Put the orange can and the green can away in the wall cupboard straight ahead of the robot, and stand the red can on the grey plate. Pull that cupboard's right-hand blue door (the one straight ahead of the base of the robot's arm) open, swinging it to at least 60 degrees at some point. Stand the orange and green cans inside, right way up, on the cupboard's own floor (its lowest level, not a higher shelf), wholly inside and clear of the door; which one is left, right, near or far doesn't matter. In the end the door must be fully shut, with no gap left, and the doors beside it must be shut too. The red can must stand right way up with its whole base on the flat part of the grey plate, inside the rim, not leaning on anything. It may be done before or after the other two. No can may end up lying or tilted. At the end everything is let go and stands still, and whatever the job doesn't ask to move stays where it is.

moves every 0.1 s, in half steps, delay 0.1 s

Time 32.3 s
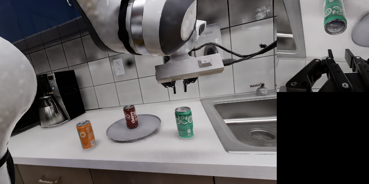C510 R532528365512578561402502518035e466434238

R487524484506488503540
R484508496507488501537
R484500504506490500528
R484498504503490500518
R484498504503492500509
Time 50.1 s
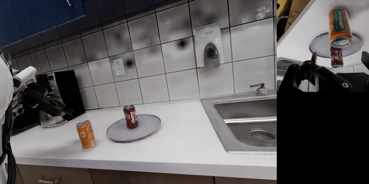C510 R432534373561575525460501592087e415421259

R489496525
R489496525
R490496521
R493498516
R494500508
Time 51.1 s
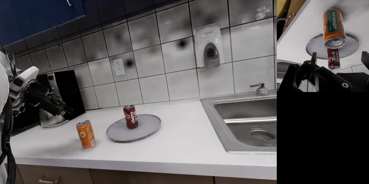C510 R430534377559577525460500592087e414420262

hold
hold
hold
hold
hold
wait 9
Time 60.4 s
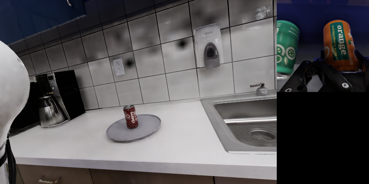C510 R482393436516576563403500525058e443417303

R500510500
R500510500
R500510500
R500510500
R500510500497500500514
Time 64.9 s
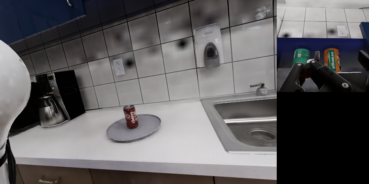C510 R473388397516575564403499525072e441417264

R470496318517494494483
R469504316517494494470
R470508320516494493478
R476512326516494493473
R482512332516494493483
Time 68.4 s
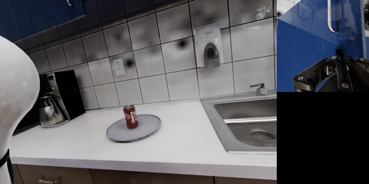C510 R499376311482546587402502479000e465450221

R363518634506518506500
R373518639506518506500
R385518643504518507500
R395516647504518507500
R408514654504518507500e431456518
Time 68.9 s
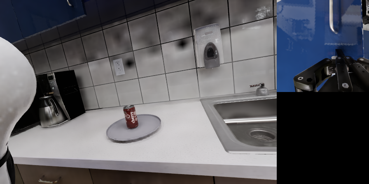C510 R477377332493545589401503490000e455450217

R417510663504520507500e429442534
R429510670503522506500
R439508674503522506500
R450506677503522506500
R460504678503522506500
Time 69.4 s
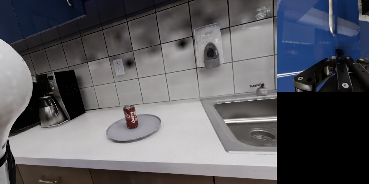C510 R461378362505544590400503504000e443439225

R473502680503522506500
R484498680501524504500
R499494677503524503500
R508488673503524503500
R516486651504520501500
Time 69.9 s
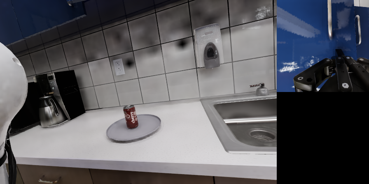C510 R456380390514545588401501516000e436427239

R517484630504518501500
R516482598504514501500
R511480574506512500500
R508478551506508500500
R504480538506506500500
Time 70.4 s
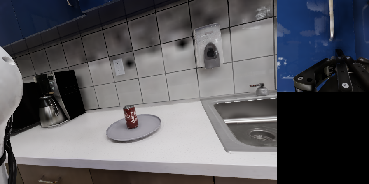C510 R459381413523546586403501526000e433418258

R503482528506506500500
R501486524506506500500
R500488523506504500500
R499490521506504500500
R500488520
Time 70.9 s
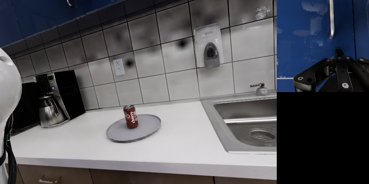C510 R460380417525546585404501528000e433417262

R500488520
R499488521
R500490523
R499490518
R499490518
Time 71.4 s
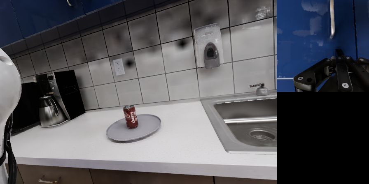C510 R460380418525546585404500528000e433416264

R499490518
R499490518
R499490518
R499490518
R499490518
R499490518
R492490494506502500514
R486492472506502500514
R476510436506502500540
R467530402504502499536
R468554388503502500540
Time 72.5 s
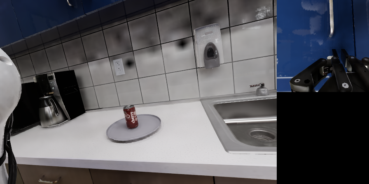C510 R459379415525545586404500528017e433417261

R469570387503502500540
R476570405503502500540
R482564428503500500540
R487546456503500500537
R489530477503500500528
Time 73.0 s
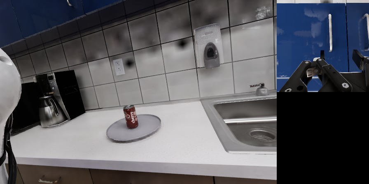C510 R456387399526545585404501529064e430424245

R490518493506500500518
R492510500506500500509
R493508501
R492506500
R493504499
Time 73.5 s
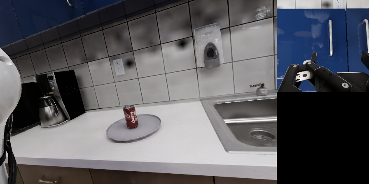C510 R455389398526545585404501529087e429425242

R493502496
R496500496
hold
hold
hold
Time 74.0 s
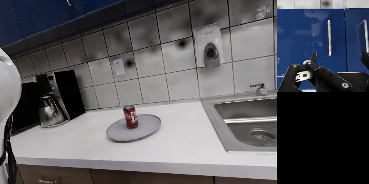C510 R454390397526543586404500529087e429426241

hold
hold
hold
hold
hold
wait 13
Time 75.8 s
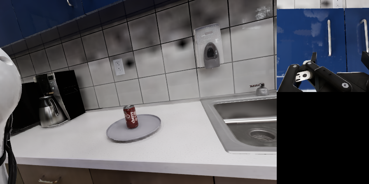C510 R454389397526543586404500529087e429426241

hold
hold
hold
hold
hold
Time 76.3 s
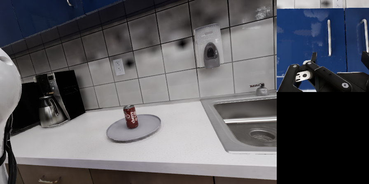C510 R455389398526543586404500529087e429426241

done
